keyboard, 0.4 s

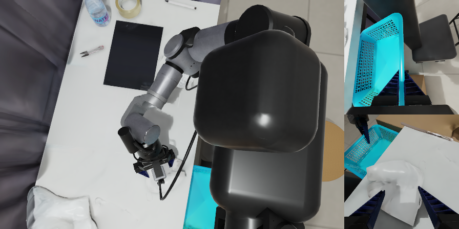R -50 1037 -59, 22 78 -58, -93 -1 -36, 89. L 218 1118 -229, -24 75 61, 89 43 -17, 12. Camera 1059, 0 99 16, 100 0 0

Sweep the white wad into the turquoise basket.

R> d55 f1 s53 k6 q6 l3 x1 L> x12
